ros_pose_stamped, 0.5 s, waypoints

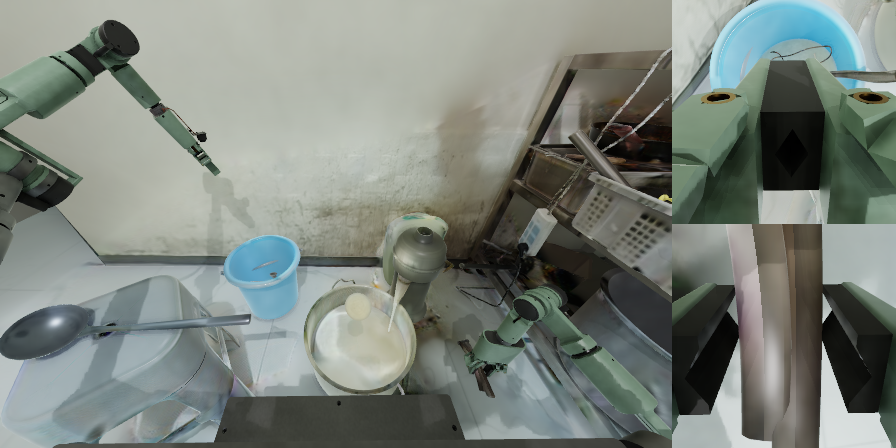R 395 -451 220, -1 -2 -100, -18 -98 2, 34. L 794 400 747, 24 -31 -92, -81 -59 -1, 0. Base. Camera 102 -3 1013, 81 1 -58, -1 -100 -2
right_pose: {position: {x: 0.3953, y: -0.4506, z: 0.2201}, orientation: {x: 0.996, y: -0.089, z: -0.005, w: 0.010}}
right_gripper: {position: 0.0339}
left_pose: {position: {x: 0.7941, y: 0.4003, z: 0.7473}, orientation: {x: 0.872, y: -0.447, z: 0.181, w: 0.086}}
left_gripper: {position: 0.0000}
base: {forward: 0.0000, left: 0.0000, turn_left: 0.000}

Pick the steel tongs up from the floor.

right_pose: {position: {x: 0.4034, y: -0.4254, z: 0.2756}, orientation: {x: 0.999, y: -0.018, z: -0.029, w: 0.006}}
right_gripper: {position: 0.0000}
left_pose: {position: {x: 0.7941, y: 0.4004, z: 0.7473}, orientation: {x: 0.873, y: -0.445, z: 0.179, w: 0.084}}
base: {forward: 0.0000, left: 0.0000, turn_left: 0.001}
